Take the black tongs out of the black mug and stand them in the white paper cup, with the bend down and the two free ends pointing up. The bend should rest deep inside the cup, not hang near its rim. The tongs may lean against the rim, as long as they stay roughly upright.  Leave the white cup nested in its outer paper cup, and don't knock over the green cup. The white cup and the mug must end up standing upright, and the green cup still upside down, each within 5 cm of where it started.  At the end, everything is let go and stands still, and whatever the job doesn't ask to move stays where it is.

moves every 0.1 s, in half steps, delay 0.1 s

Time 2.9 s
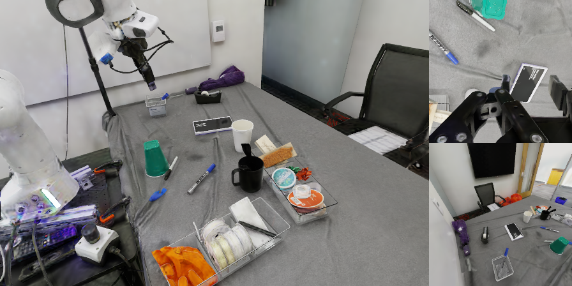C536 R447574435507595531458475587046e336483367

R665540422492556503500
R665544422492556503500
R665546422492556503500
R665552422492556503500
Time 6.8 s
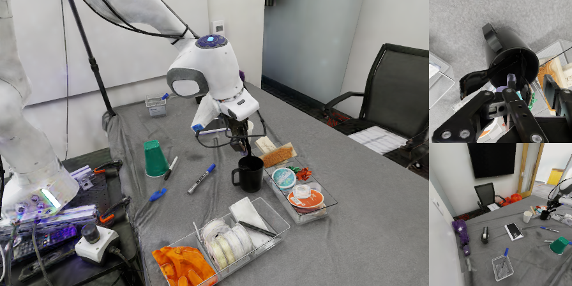C536 R517619403523596515525480595029e408489395

R502494500500500500475
R500496500500500500484
R498498500500500500492
R498498500500500500492
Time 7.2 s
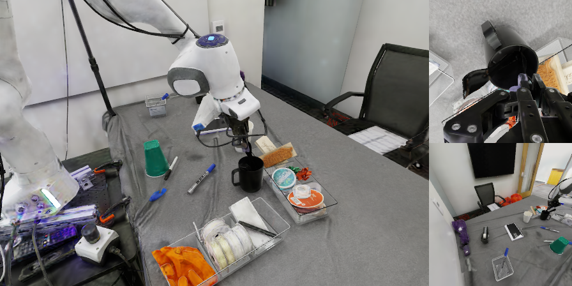C536 R517618403523596515525479595008e407489395

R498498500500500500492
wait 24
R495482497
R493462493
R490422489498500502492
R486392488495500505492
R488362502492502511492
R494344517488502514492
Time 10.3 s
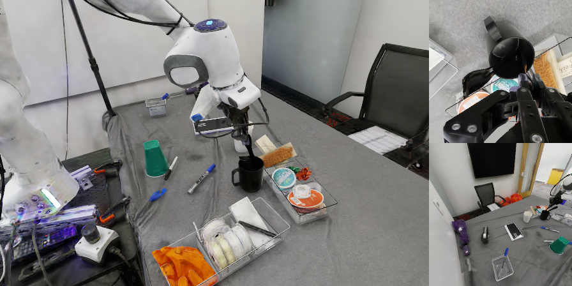C536 R517608401523596514524481595008e402486394

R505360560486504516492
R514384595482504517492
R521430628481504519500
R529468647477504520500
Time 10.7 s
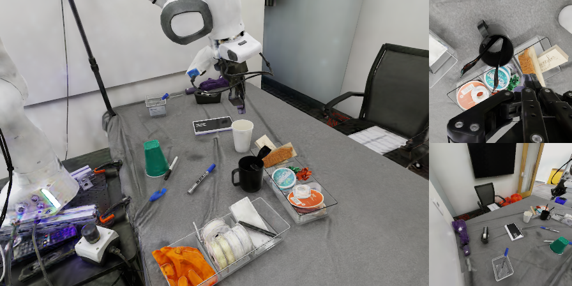C536 R515587411515598509524487596000e393481393

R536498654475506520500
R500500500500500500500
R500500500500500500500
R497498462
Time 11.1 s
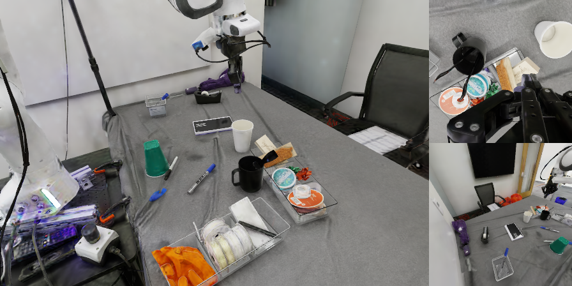C536 R514582429508600503524495597000e396483399

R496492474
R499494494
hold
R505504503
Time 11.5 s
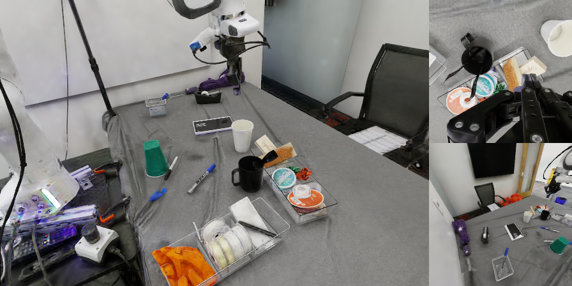C536 R513581425509600503525494597000e394482397

R507506503
R507506503
R507504503
R506504501
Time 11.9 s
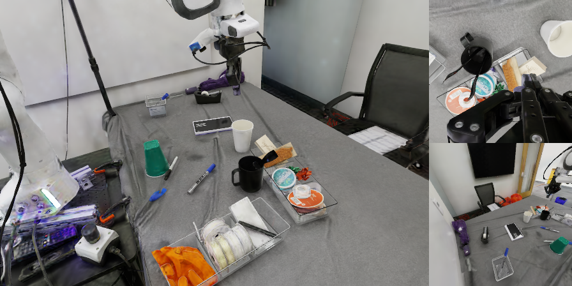C536 R513581425509600504524494597000e394482397

R506502501
R504502499
R504502499
hold
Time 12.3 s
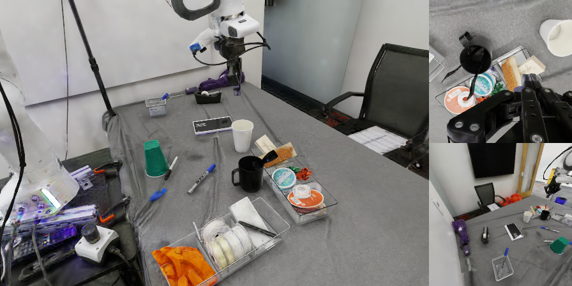C536 R513582425510599504524494597000e394482397

hold
hold
hold
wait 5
R508500475505508503540
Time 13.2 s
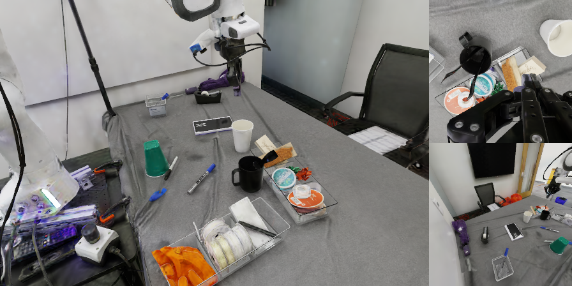C536 R513582425509599504524494597000e395482397

R512500446511516506540
R521508406520532515540
R522516376527544522540
R523526367530552528535
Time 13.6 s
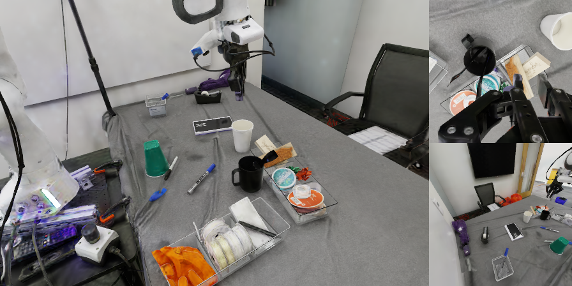C536 R515583418507599511534487593024e396483395

R522532374533556530526
R523540390535556529518
R522546400535556529509
R522562402535554531500
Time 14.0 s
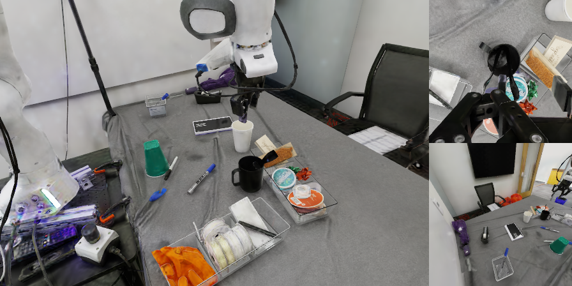C536 R518588397501596528561477576054e404486390

R524574402535556531500
R522588416528548528500
R521598432524540525500
R513584466513524520500
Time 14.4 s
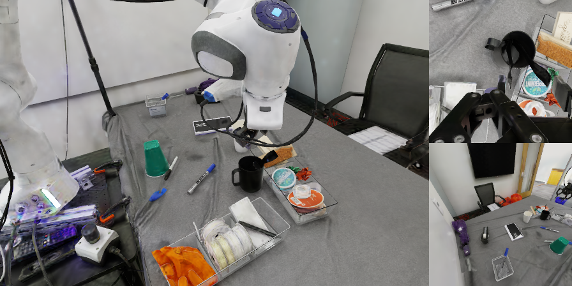C536 R521599382500590545581474553054e414493385

R509568491506514515500
R505534507503506510500
R504510514501502508500
R503494510
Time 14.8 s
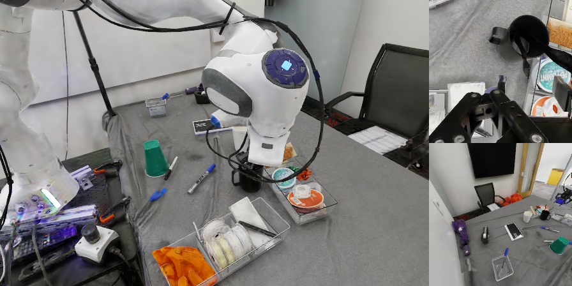C536 R523611378499588548586476546054e421500383

R501488506
R497490505
R493492505501502506500
R492494503501504506500
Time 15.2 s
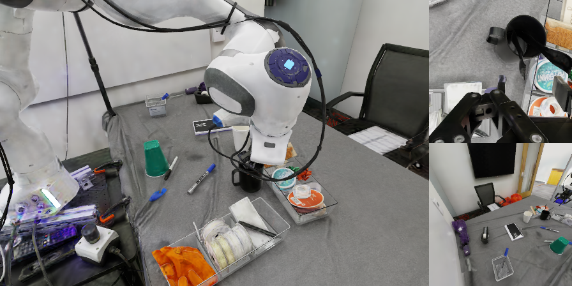C536 R524610379499587549586476546054e422500383

R494496501
R496498501
R496498499
R498500498
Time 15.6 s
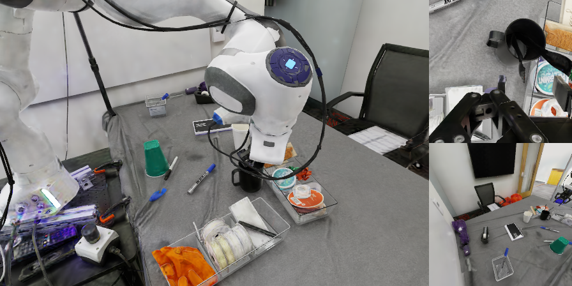C536 R523610379498587549587477544054e422500383

R497500496
R497500496
hold
hold
hold
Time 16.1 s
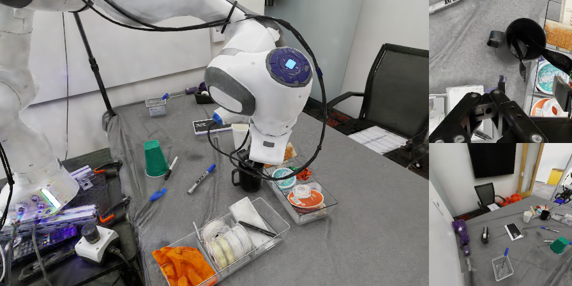C536 R523610379498587549587477544054e422500383

hold
R500524512502496498500
R501544522505494495500
R501548522507494495500
R504556528507494493500
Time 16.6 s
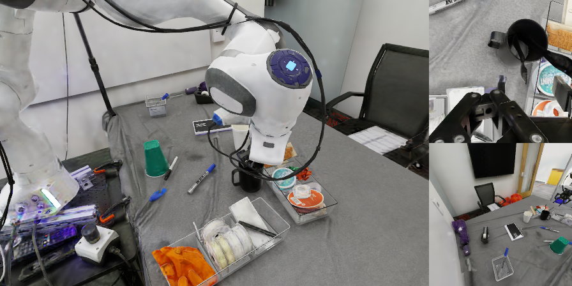C536 R522612380496587549587478545054e422501383

R508554527509496491500
R510548527506496489500
R511542523506498489500
R510532517506498489500
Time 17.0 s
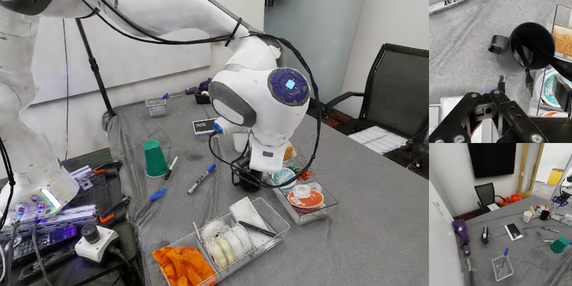C536 R522618384494586551585478547054e425503384

R510528515505500489500
R510526513505500489500
R510526515505500489500
R508528515503502490500
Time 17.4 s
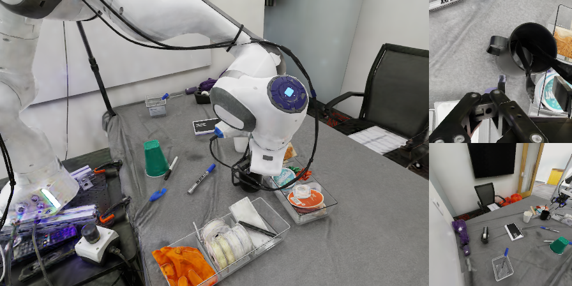C536 R522621385494585552585477548054e426505384

R508528515503502490500
R506526513503502492500
R505520509503500492460
R507514507503500492460
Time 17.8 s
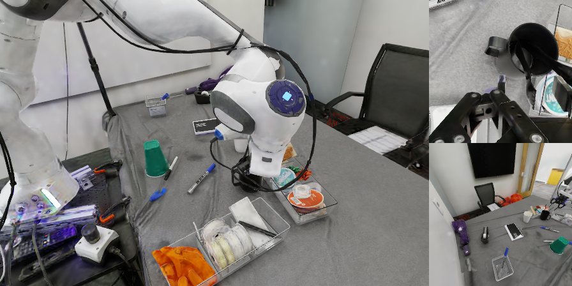C536 R522623387495585552585477547052e427505385

R509512505503502490460
R509510505503502490460
R509510505503502490467
R503510504503500493476
